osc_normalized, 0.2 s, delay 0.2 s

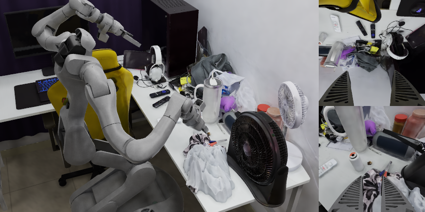R 501 -201 130, 52 35 -78, 51 -86 -5, 52. L 345 338 419, 78 1 -63, -1 100 0, 118. Camera -242 -1443 1252, 32 76 -56, 92 -38 0

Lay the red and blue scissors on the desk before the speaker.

[0.064, 0.015, -0.036, -0.084, 0.149, -0.128, 0.13, 0.000, 0.000, 0.000, 0.000, 0.000, 0.000, -0.97]
